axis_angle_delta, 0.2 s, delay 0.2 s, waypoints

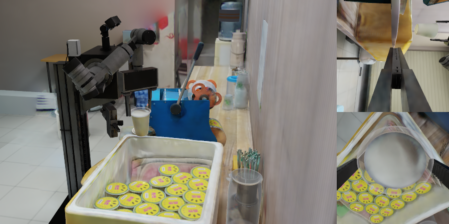R 263 -471 392, 1 -1 -100, 76 64 0, 89. L 86 -168 168, 50 -87 1, 2 2 100, 0. Camera 519 -1777 870, -10 93 -34, 99 10 0

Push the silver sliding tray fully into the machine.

right position: 2.5 -4.5 -2.8; rotation: 0.02 0.05 -1.00 12.3; gripper: 8.4
left position: 3.7 0.3 0.0; rotation: 0.14 -0.37 0.92 2.8
